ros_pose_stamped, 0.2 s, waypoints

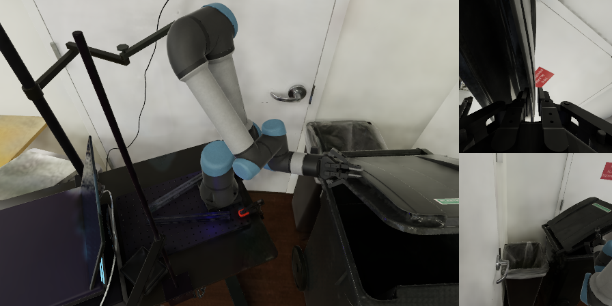R 356 -256 296, 64 -71 30, 18 52 83, 12. Camera -208 -623 1014, 25 61 -75, 93 -38 0
pose: {position: {x: 0.3557, y: -0.2558, z: 0.2964}, orientation: {x: 0.482, y: 0.344, z: 0.092, w: 0.801}}
gripper: {position: 0.0119}

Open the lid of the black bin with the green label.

pose: {position: {x: 0.3585, y: -0.2454, z: 0.3076}, orientation: {x: 0.460, y: 0.352, z: 0.079, w: 0.812}}
gripper: {position: 0.0120}
